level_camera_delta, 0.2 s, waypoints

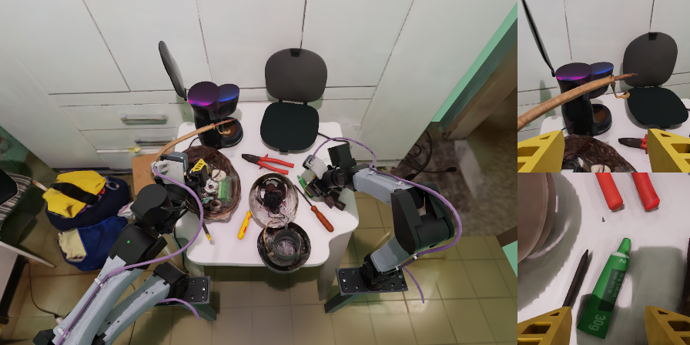R 173 894 519, -47 81 35, 60 0 80, 45. L -190 602 415, 20 7 98, 98 0 -20, 51. Camera 957, -2 85 53, 100 2 0

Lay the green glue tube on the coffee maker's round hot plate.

R491547510497501499497 L500498500500499500499
